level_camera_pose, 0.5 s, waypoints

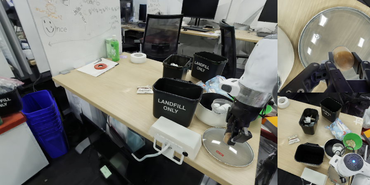R 328 413 354, 0 100 0, -22 0 -98, 37. Camera 468, 1 54 84, 100 -1 0
R582603338500600500478500402037

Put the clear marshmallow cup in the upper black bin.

R583605338500600500478500402060
